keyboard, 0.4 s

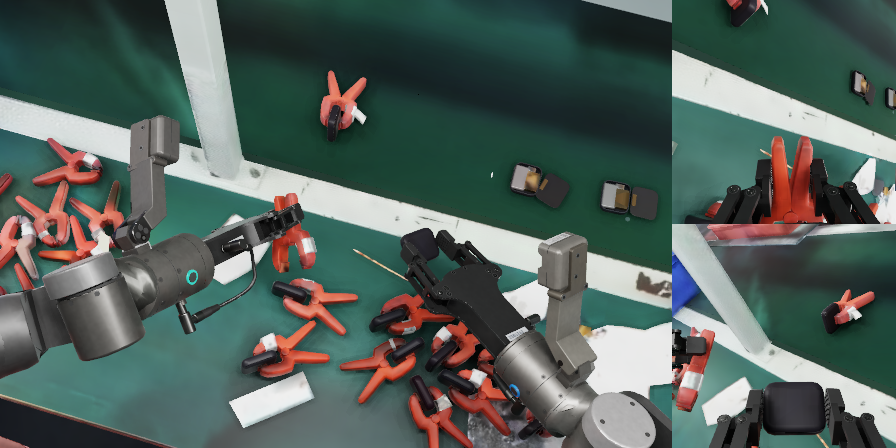R 96 907 331, -56 21 80, 79 41 45, 40. L -55 914 370, 57 60 56, 75 -66 -6, 24. Camera 1049, 0 93 37, 100 0 0

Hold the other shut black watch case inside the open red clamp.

R> x16 L> d49 r16 w22 i4 q2 l9 x18
